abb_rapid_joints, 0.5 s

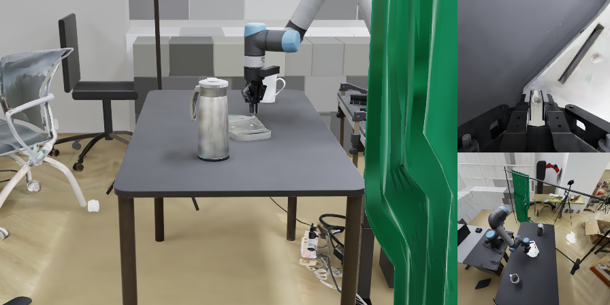R joints -195 -63 124 -150 -90 -162, 501 4 58, -1 0 -100, 54 84 -1, 11. Camera 418 2327 614, 7 -95 -30, -100 -8 1
MoveAbsJ [-194.9,-63.0,123.6,-150.2,-90.2,-162.5], vmax, fine, tool0;
g_MoveTo 11.5;

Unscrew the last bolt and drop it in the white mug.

MoveAbsJ [-196.0,-66.3,123.3,-147.0,-89.9,-201.4], vmax, fine, tool0;
g_MoveTo 0.0;
